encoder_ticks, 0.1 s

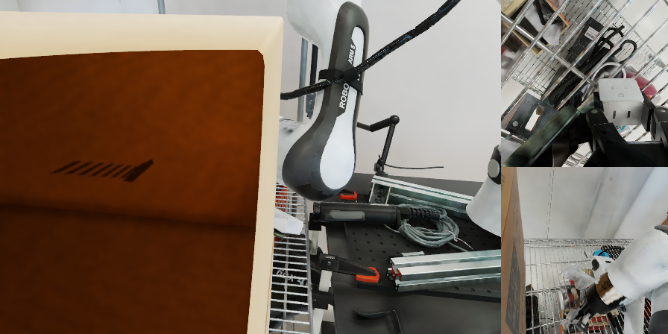R joints -13 47 31 -122 -35 164 -2, 505 250 26, -2 21 -98, -72 68 16, 38. Camera 402 604 482, 16 -88 -45, -98 -17 0
1901,2581,2396,659,1650,3918,2027,38

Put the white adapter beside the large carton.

1895,2584,2403,663,1655,3909,2021,63
